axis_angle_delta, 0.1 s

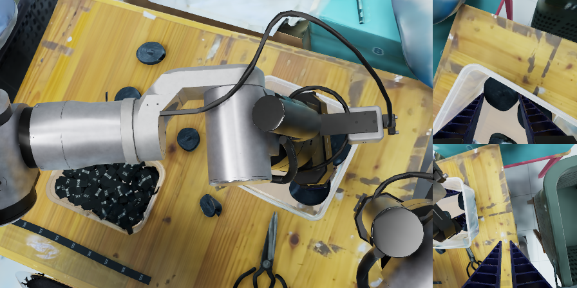R 299 -199 129, 27 8 -96, -18 -98 -13, 15. L 394 -81 24, 26 -32 -91, -91 -40 -12, 60. Camera 198 -147 854, 17 26 -95, 35 -92 -19

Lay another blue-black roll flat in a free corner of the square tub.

right position: 0.0 0.0 0.0; rotation: -0.63 -0.65 0.42 0.1; gripper: 1.4
left position: 0.2 0.2 0.0; rotation: 0.68 -0.62 -0.39 0.3; gripper: 7.1
